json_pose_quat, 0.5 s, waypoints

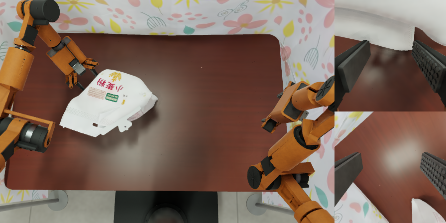R 383 -282 274, 15 -7 -99, -83 53 -17, 71. L 506 269 89, -30 -31 -90, -72 69 0, 55. Camera 180 2 1048, 24 1 -97, 2 -100 0
{"right": {"position": [0.383, -0.282, 0.274], "rotation": [0.051, -0.481, 0.872, -0.068], "gripper": 0.071}, "left": {"position": [0.506, 0.269, 0.089], "rotation": [0.205, 0.383, -0.896, 0.088], "gripper": 0.055}}

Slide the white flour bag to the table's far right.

{"right": {"gripper": 0.072}, "left": {"position": [0.482, 0.252, 0.088], "rotation": [0.211, 0.435, -0.868, 0.109]}}
